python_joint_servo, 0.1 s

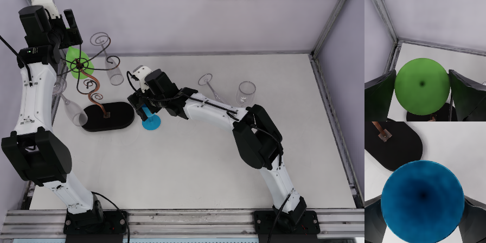R joints 49 126 103 -13 0 0, 391 151 134, 54 62 -58, 76 -65 1, 84. L joints 9 98 102 -23 0 -1, 503 392 357, 93 15 -33, 17 -98 3, 75. Camera -184 2 958, 51 2 -86, 0 -100 -3
right.servo_j([0.861, 2.201, 1.793, -0.220, 0.002, 0.001])
right.gripper.move(0.084)
left.servo_j([0.162, 1.711, 1.775, -0.407, 0.007, -0.024])
left.gripper.move(0.075)

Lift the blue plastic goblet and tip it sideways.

right.gripper.move(0.067)
left.servo_j([0.161, 1.713, 1.783, -0.415, 0.006, -0.024])
left.gripper.move(0.089)
